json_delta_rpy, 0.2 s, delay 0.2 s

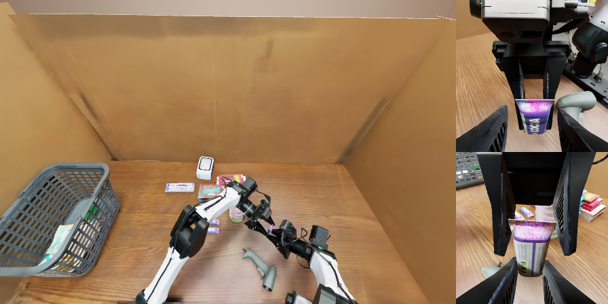R 248 -197 137, 54 77 -34, 80 -59 -7, 25. L 260 -185 168, -57 -74 -35, -81 59 7, 46. Camera -45 -14 913, 71 0 -71, 1 -100 1

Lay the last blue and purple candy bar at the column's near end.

{"right": {"grip": 0.19}, "left": {"rotation": {"roll": -0.2, "pitch": -0.2, "yaw": -0.1}, "grip": 0.27}}
